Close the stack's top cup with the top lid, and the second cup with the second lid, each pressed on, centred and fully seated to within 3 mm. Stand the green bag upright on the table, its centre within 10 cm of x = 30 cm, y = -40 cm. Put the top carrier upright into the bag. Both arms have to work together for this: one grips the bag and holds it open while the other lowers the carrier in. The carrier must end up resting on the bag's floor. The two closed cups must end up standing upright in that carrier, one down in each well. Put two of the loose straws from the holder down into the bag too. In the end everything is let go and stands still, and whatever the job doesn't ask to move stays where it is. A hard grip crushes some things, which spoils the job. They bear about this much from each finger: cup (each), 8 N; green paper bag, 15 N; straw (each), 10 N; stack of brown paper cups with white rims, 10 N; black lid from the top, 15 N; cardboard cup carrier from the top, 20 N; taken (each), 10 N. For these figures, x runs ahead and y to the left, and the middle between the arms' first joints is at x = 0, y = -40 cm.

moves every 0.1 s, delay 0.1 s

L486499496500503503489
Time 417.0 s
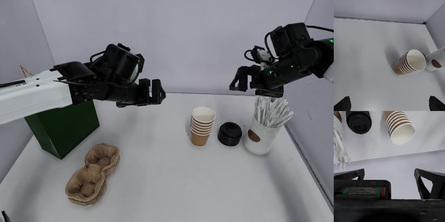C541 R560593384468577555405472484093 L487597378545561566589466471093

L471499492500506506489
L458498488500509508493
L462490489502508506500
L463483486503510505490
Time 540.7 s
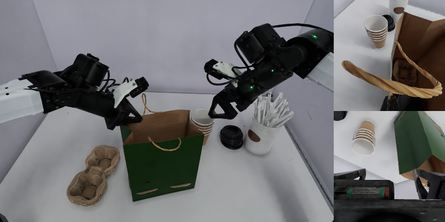C541 R537593363460585534433497426087 L482604360572564528538498407002

R522523533495534499500
R520527534494534498500
R518532536492534498500
R515536537490534497500
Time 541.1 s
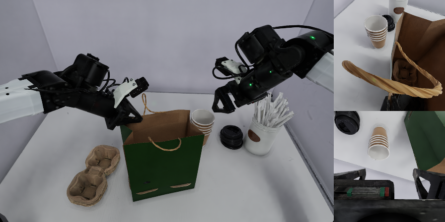C541 R543595368470586540415495448087 L482604360572563528538498407002

R515534536491534498500
R516531534492535498500
R518530531492535497500
R518530531493535497500
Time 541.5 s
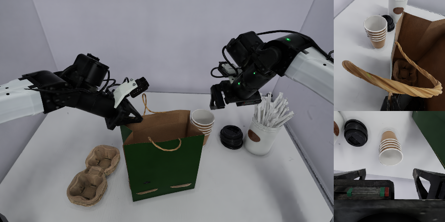C541 R545602376482590540404492474087 L482604360572563527537498407002

R519532531493535496500
R521535530493535495500
R521534530494536495500
R522534530495536494500
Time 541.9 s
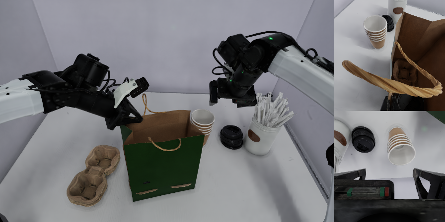C541 R547607383493592538400492502087 L482604360572563527537498407002

R523534528496536494500
R524535527496536494500
R526534525497536495500
R528533524499536496500
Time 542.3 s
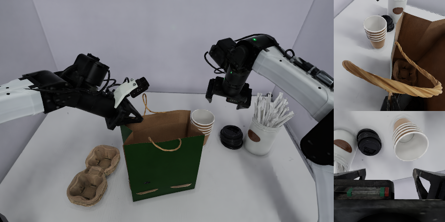C541 R550613391505593536405493531087 L482604360573563527537498407002

R529532521500535497500
R529530519501535499500
R527532519501532499500
R525534517501529498500
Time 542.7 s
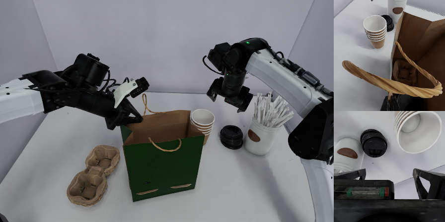C541 R555618395513593533418491556087 L482604360572563527537497407002

R522535516500524497500
R517535514499517496500
R514535512497512495500
R513535510496508494500
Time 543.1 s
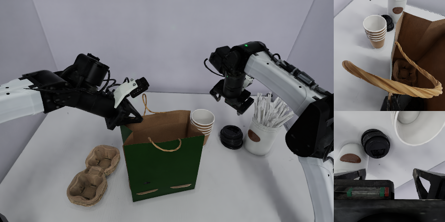C541 R558622398517593532430489570087 L482604360572564527537497407002

R513534508495507493500
R513531508496506493500
R513529508496505493500
R513528507497505493500
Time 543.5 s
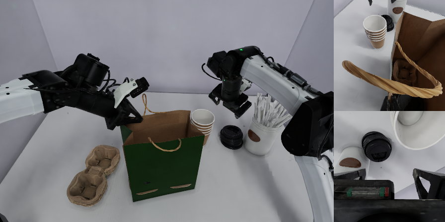C541 R558627398518594528432492573087 L482604360572564527537497407002

R513524507497505494500
R513522507498505494500
R513521507498504494500
R513520507498504494500
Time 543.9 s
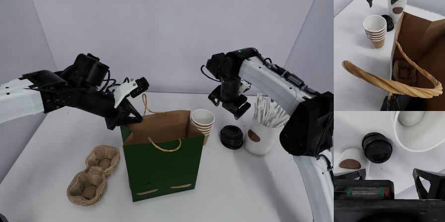C541 R558628398519594527432493573087 L482604360572564527537497407002

R513520507498504494500
R513520507498504494500
R512518506498504495500
R508511504499503496500
R503503501
